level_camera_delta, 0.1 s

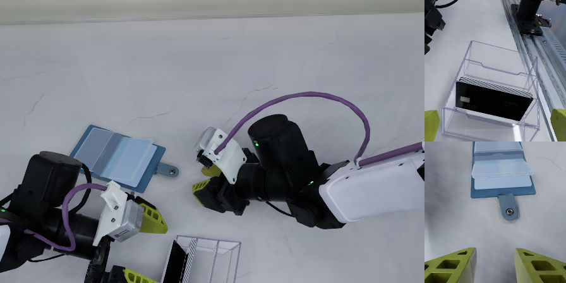R -18 654 382, -76 55 34, 41 0 91, 32. L -83 630 240, 92 38 -11, -4 -20 -98, 94. Camera 710, 0 82 58, 100 0 0

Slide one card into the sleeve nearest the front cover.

R500500500500500500499 L505493499521516489501
